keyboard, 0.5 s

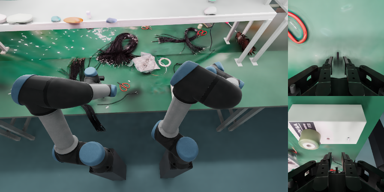R 263 921 661, -71 70 -1, 1 0 -100, 22. L -352 1027 650, 0 100 0, 100 0 2, 22. Camera 1049, -1 85 53, 100 1 0

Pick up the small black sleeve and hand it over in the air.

L> x22
